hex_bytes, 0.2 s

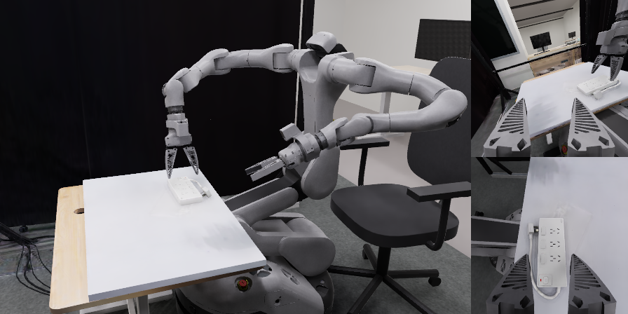R -208 630 1533, 11 95 -29, -92 -1 -38, 103. L 52 526 1277, -90 38 -19, -11 23 97, 119. Camera 701, 0 34 94, 100 0 0

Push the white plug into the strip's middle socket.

84877A7AA7688F38EB23E80E85A8CF6BD814818027
